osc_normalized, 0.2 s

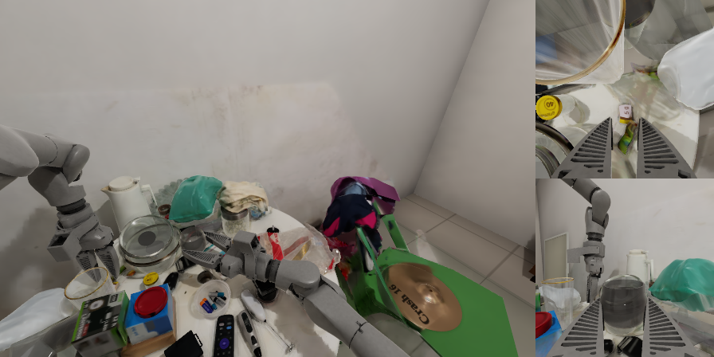R 506 243 152, 37 93 0, 93 -37 0, 69. L 468 520 57, -9 -5 -99, -15 99 -4, 43. Base. Camera 42 23 642, 87 0 -50, 0 -100 -1

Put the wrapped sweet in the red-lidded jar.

[0.000, 0.000, 0.000, 0.000, 0.000, 0.000, 0.53, -0.012, -0.001, -0.017, 0.001, 0.009, 0.000, 0.29, 0.000, 0.000, 0.000]
